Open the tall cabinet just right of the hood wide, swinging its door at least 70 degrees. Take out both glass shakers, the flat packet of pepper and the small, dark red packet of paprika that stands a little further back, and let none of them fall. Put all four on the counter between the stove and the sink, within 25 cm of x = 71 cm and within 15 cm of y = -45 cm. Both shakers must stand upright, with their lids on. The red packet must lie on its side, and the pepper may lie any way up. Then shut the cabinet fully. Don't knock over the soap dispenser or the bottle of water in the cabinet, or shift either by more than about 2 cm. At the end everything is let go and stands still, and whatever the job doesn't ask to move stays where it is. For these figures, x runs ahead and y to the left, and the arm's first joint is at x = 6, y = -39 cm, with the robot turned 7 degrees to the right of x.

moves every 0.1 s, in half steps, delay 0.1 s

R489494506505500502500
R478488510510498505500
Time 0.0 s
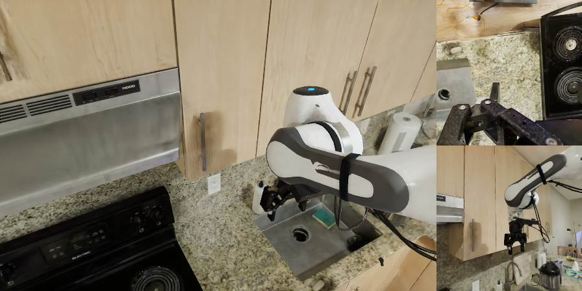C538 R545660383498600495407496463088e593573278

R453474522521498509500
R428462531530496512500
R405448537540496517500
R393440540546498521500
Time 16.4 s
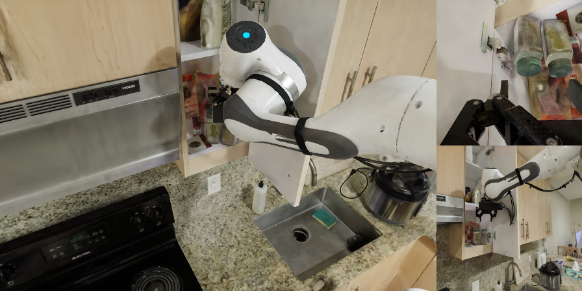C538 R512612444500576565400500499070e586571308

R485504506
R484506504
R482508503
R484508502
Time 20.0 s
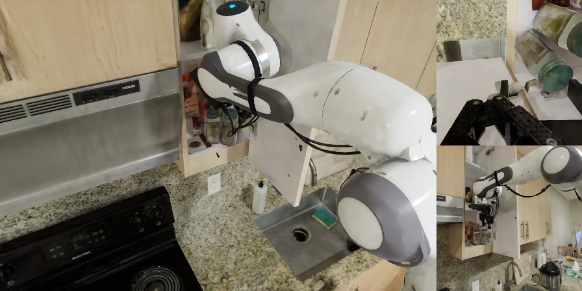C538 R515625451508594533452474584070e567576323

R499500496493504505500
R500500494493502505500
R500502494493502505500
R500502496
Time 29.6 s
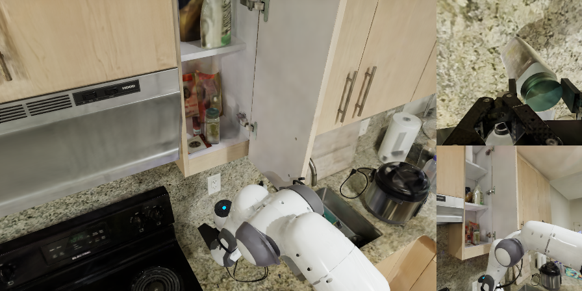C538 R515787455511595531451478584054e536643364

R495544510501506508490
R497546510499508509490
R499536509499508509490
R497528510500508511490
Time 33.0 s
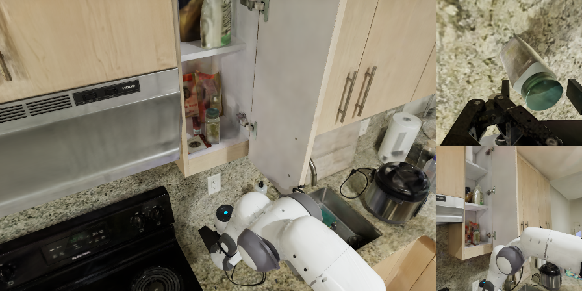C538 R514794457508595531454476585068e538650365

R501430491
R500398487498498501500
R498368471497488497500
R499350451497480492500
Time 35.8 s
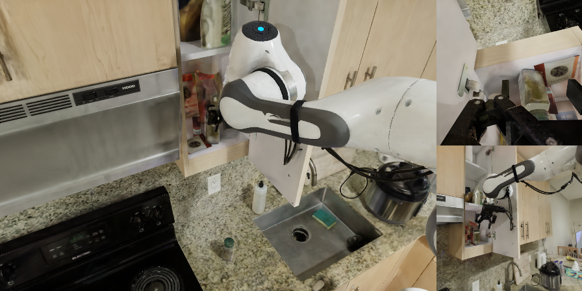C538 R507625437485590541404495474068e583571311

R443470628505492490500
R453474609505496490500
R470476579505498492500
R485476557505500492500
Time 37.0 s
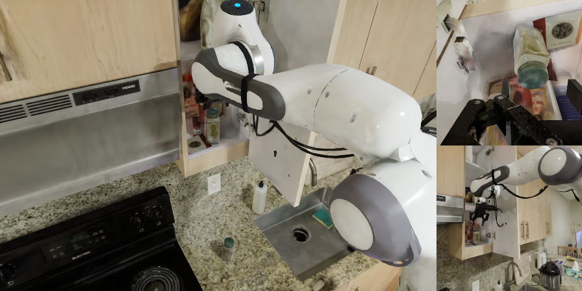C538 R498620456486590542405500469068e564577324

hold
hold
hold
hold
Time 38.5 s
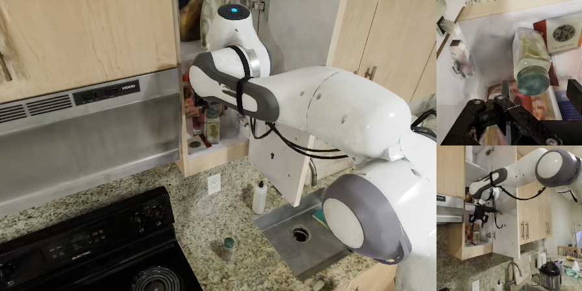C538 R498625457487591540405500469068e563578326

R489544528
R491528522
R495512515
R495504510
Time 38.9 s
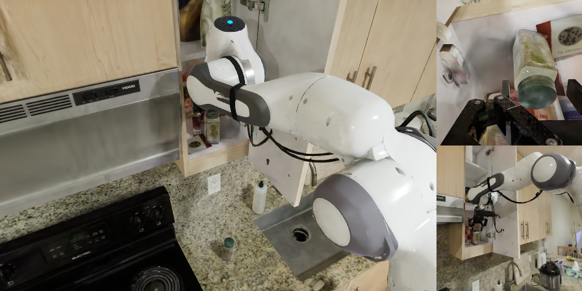C538 R497631460488591540405500469068e560579328

R497502510505500502460
R497500510505500502460
R497502510505500502460
R497502510505500502460
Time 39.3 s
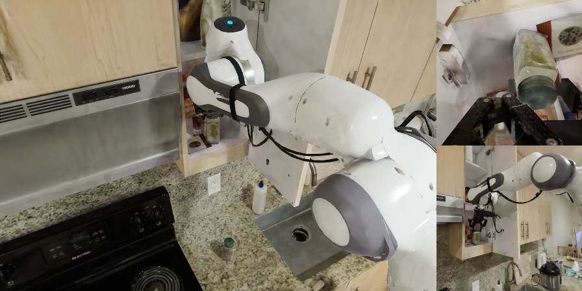C538 R497631460488591540405500469050e560579328

R497502510505500502460
R496502508505500502460
R499492503503500501460
R501484497
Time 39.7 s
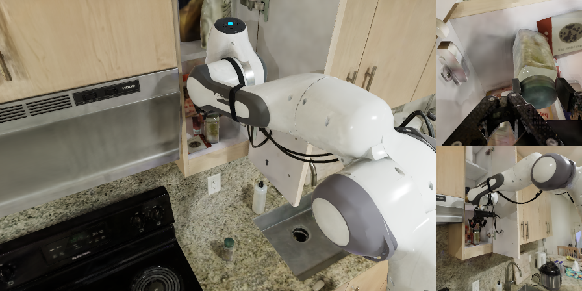C538 R496631461487590541405500469046e560579328

R504478494
R504470492
R504470492
R504472492
R505476492
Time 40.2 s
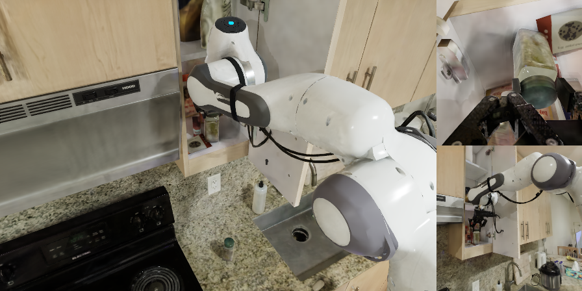C538 R496630461486590542405500469046e560579328

R505480492
R505482492
R504488492
R502494495
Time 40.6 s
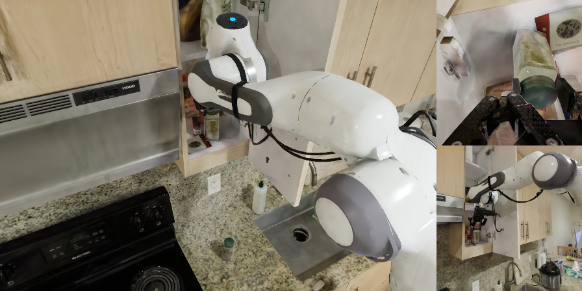C538 R496628460486590542405499469046e561579327

hold
R503504501
R501504502
hold
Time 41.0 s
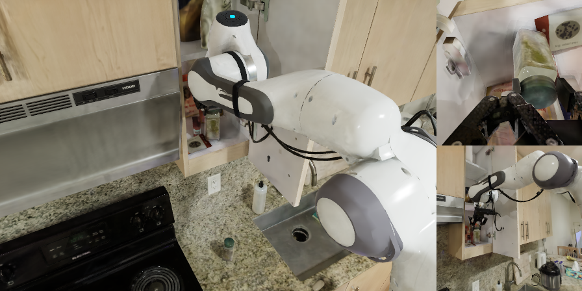C538 R497627459487590541405500469046e561579327

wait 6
R507494489
R513484478
R527474447
R539468415
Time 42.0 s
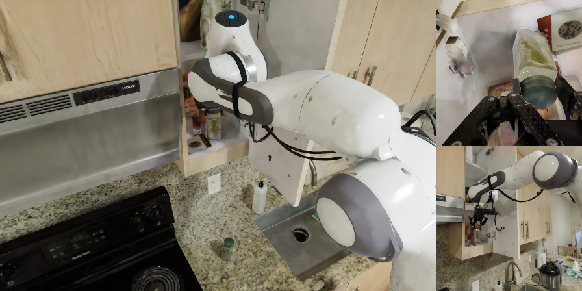C538 R498626459488590542405502470046e563578325

R551470383
R557474361498496505490
R553498356496496506490
R548522360496494506490
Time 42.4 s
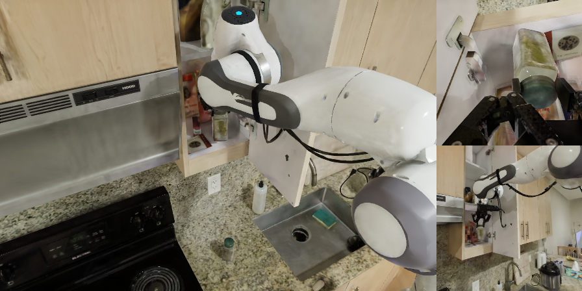C538 R505621447490590543404503471046e573573317

R533568381496492506490
R517604402498490507490
R503636427500490506490
R495652440502490506490
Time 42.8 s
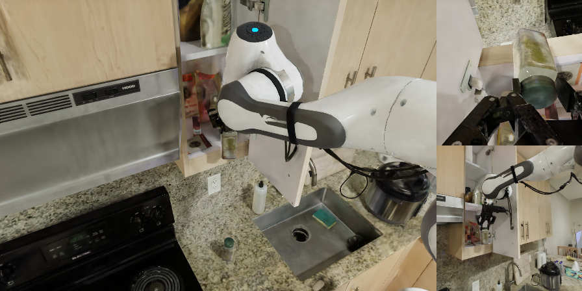C538 R509629434489591541405503469046e584571310

R491660452502490506490
R489660459503492508490
R490672474503494508490
R490684491502496506490
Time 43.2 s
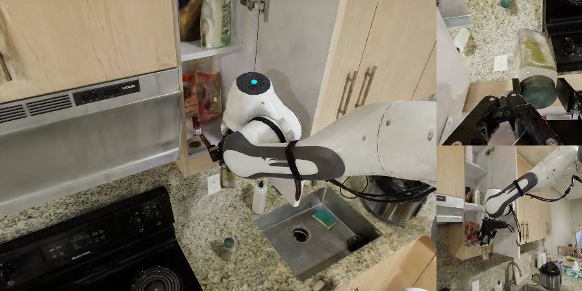C538 R508654428487591540406502466046e585571309

R492698507
R490706519
R486708525500502504490
R483708530
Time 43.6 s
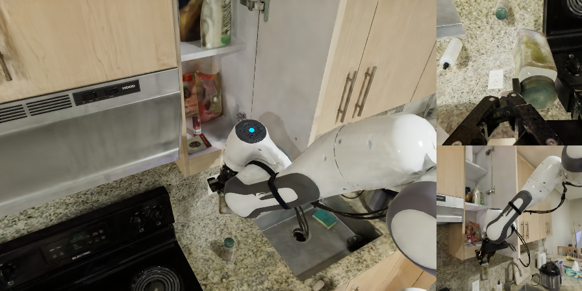C538 R507682426486591540406501465046e575573316

R482706537
R481706541
R480706550
R479704559
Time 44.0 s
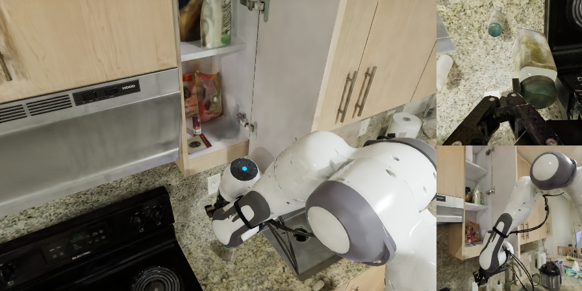C538 R504714428486591538406500465046e555583330

R473702570507500502490
R468702576507500502490
R462698580507498502490
R458696582508498504490
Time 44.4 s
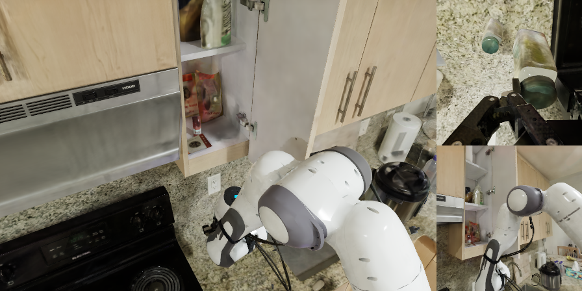C538 R501744433486592538407501464046e543602347

R460676577508500505490
R466660570508500505490
R477638558508502505490
R483620547508502505490
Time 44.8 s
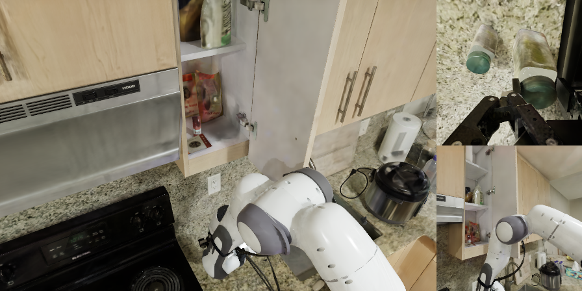C538 R496770439486592537407501463046e536625358

R488594536508502505490
R492574531508502505490
R495552527508500504490
R498538524508500504490
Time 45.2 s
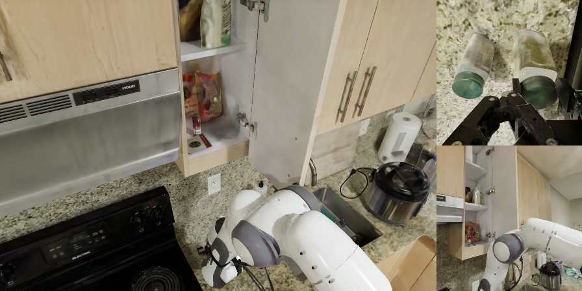C538 R495786442486591538407501463046e534640361

R499530522506502504490
R501526521506502504490
R504526518506502504490
R504528518506502504490
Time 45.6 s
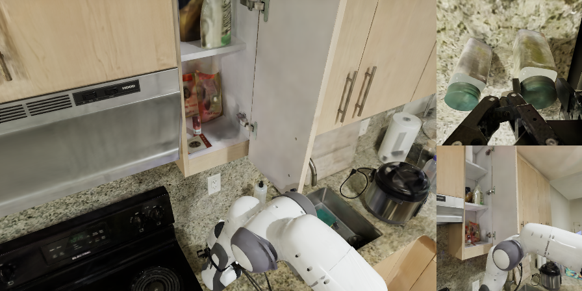C538 R494791443486591538407501463046e533646362

R504520516506500504490
R504510516506500504490
R504502516505500502490
R506502511
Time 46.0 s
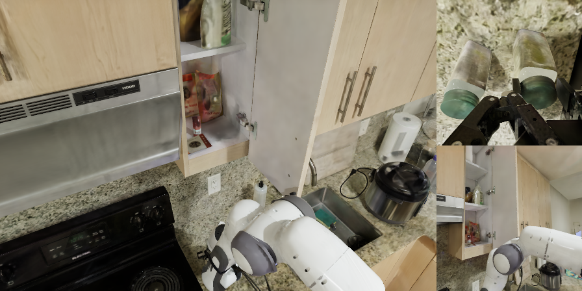C538 R494794443485591539407500464046e534650362

R505502509
R507500508
R507500508
R507500506
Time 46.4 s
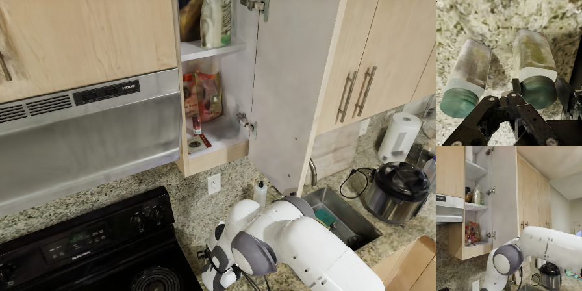C538 R494794444485591539407500464046e534650362

R506500504
R503502503
hold
hold
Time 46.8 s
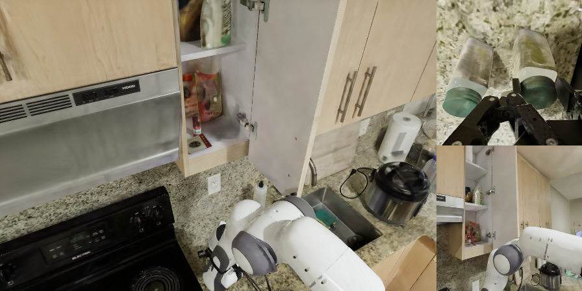C538 R494794445484590540407500464046e534650363

hold
R502502499502500499522
R502502499502500499522
R502502499502500499522
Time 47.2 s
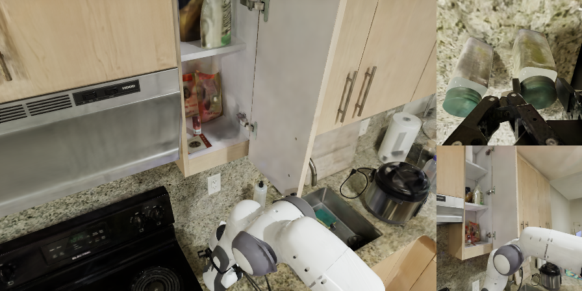C538 R495794445484590541407500464049e534651363

R501500497500500500515
R499498498500500500506
hold
hold
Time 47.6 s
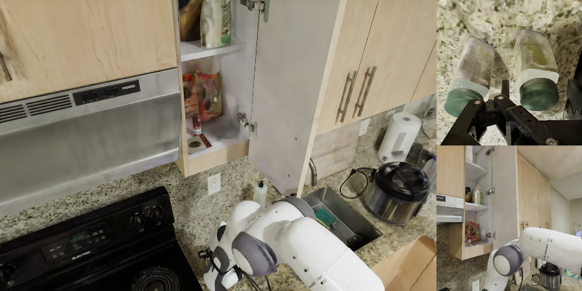C538 R495794445484590541407500464068e534651363

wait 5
R502482499
R501464497
R504430492
R508400486
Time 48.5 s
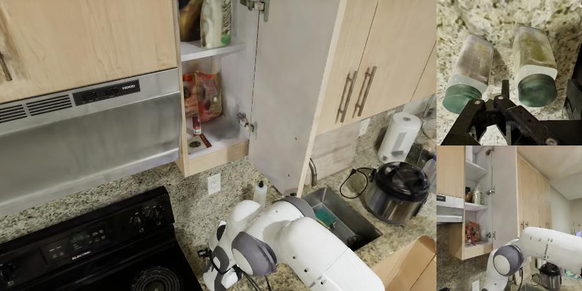C538 R494793446484589542407500464068e534649362

R516366473
R522344462495498498500
R533316445494496496500
R541298433493494494500
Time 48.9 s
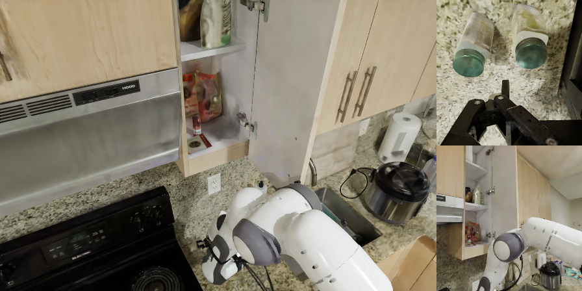C538 R494776447483588544407499464068e535635360

R548286422492492495500
R553280414489492493500
R555280411489492493500
R555278413489492493500
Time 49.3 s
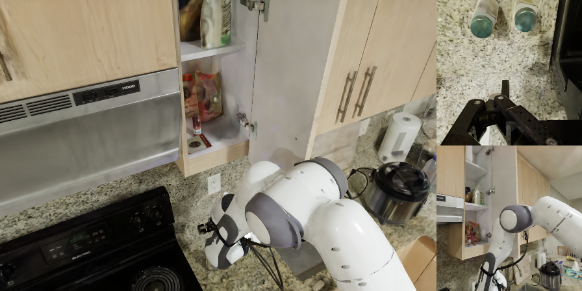C538 R496747443481588544408500462068e541610353

R551280419492492495500
R547282425494492496500
R541282433499492496500
R538284441501494497500
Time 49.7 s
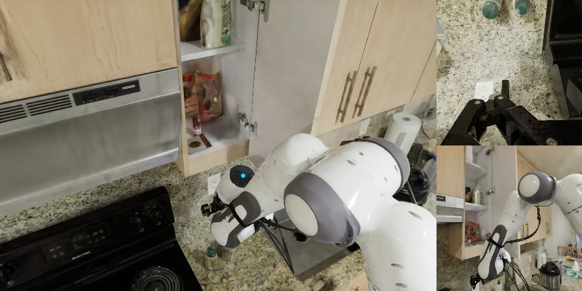C538 R500714438480588544409499460068e555587337

R533286451504494499500
R529288457505496502500
R527290464507498502500
R526292471508498504500
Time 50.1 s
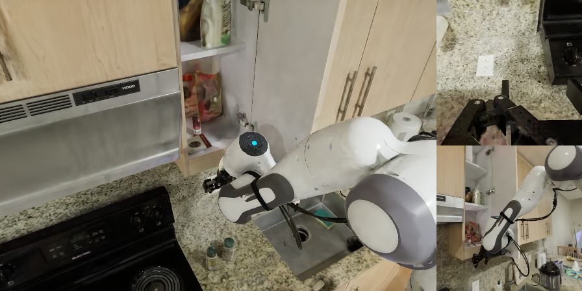C538 R502682435477585547410500457068e570575320

R514310491512500504500
R502326512515500505500
R483366540522500507500
R467400566524502508500
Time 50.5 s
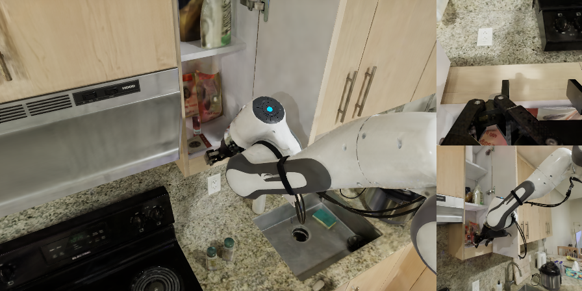C538 R502649436471579555411498455068e581571309

R454436583527504509500
R443458598529504510500
R447478592526504507500
R454490583521504505500
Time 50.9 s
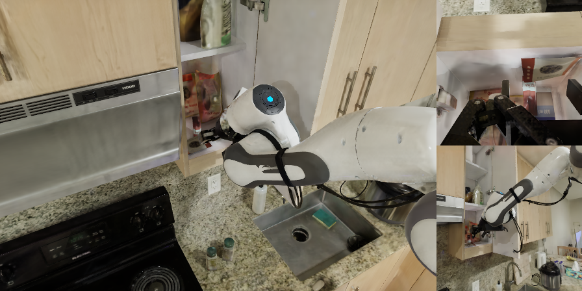C538 R497640444467570563411499455068e580571311

R471496560514504503500
R485496540509502501500
R495494525
R500492517
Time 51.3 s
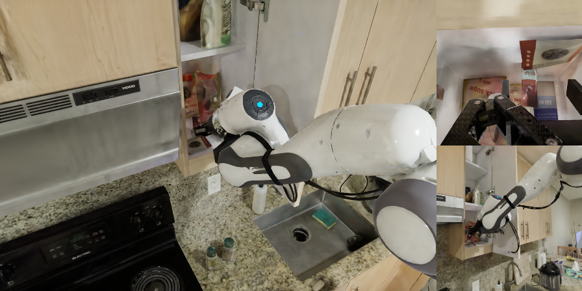C538 R492640451466565568410499456068e575573316

R501492515
R502496512
R502498512
R501502508
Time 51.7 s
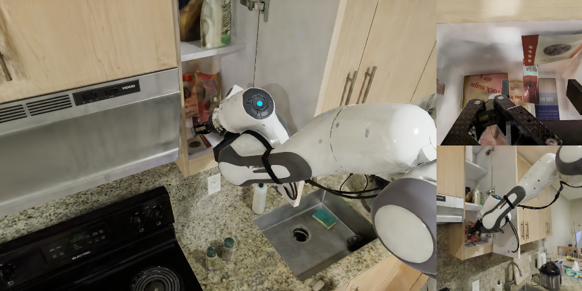C538 R492639452466564569410500456068e574573317

R498502505
R496502501
hold
hold
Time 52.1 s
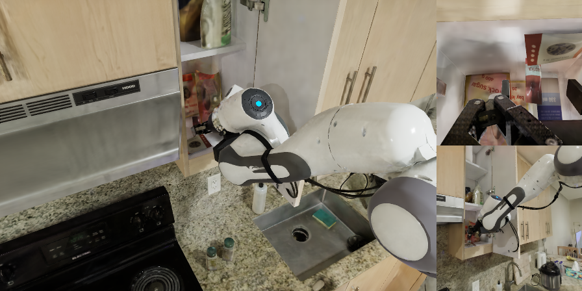C538 R492639453467564569410501456068e574573318

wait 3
R493500509
R489502521
R477506543498496501494
R467510561498494501494
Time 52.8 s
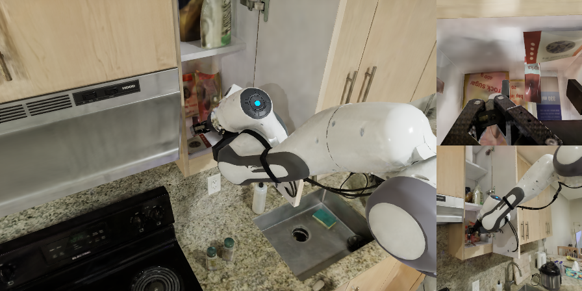C538 R491639454467564569410500456067e573574319

R461516568499494498494
R460522570501494497500
R464530564501494497500
R468534559
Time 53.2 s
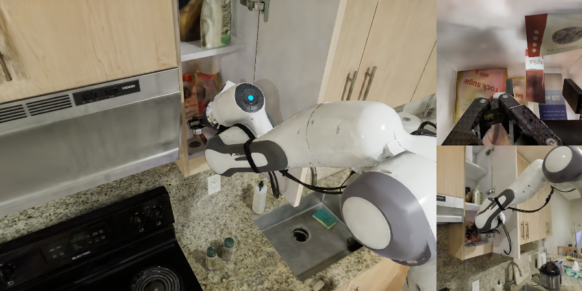C538 R487641462465564568411499455060e567576325

R473530548
R477526543
R483516528
R489508517
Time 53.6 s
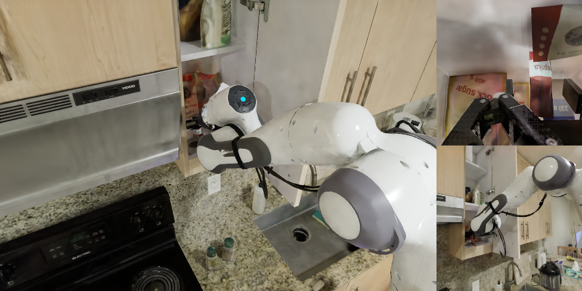C538 R484646469465564568411500454060e562580331

R493500509
R495496504
R496496501499498498460
R498498501499498498460
